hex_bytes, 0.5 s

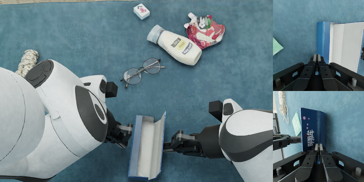R 80 830 269, -77 63 10, 63 77 -9, 1. L -37 828 283, 41 91 -6, 90 -42 -10, 1. Camera 885, 0 89 45, 100 0 0

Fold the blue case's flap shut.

7E980B7EF7DC7F27E2FDB8008108088067E9808FFF
